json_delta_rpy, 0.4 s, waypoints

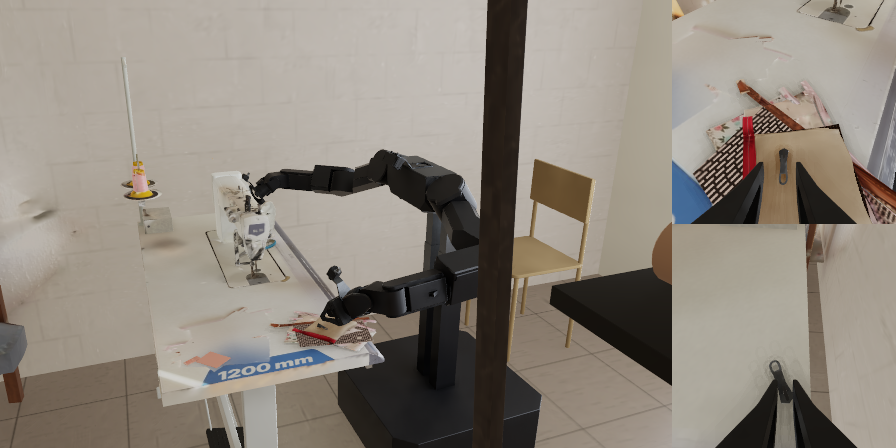R 556 -694 22, 82 2 -57, 3 -100 1, 11. L 579 376 63, 41 -71 -57, -86 -50 0, 24. Base. Camera 1059 1638 805, -35 -87 -34, -93 37 0

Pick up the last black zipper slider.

{"right": {"position": {"x": 0.7, "y": 1.3, "z": 4.3}, "rotation": {"roll": -0.3, "pitch": -0.8, "yaw": 0.1}, "grip": 0.00}, "left": {"position": {"x": 0.2, "y": 0.1, "z": 0.1}, "rotation": {"roll": 0.1, "pitch": 0.1, "yaw": -0.1}, "grip": 0.25}}
